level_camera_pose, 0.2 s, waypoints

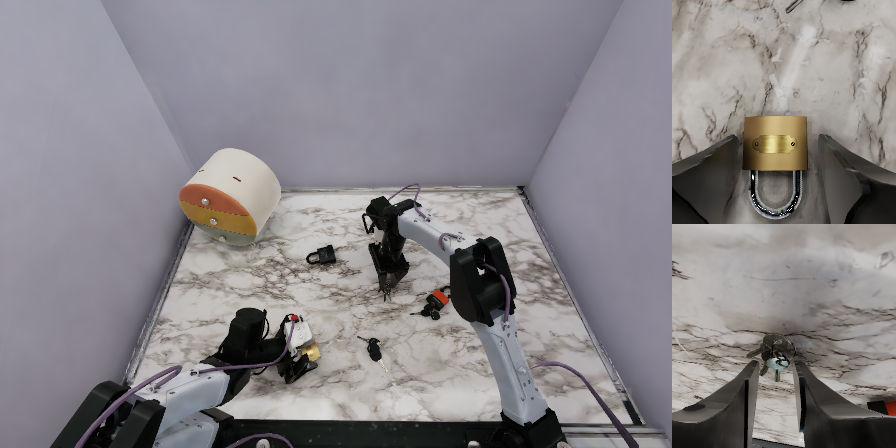R 113 804 488, -12 99 -1, 97 12 23, 30. L -95 805 302, 82 47 34, 37 3 -93, 67. Camera 824, -3 75 66, 100 3 0
R528701372488599499597512523030 L476701325582547534537503407067

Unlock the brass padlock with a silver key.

R529703372489599497597512521029 L476701325582547534537503407066
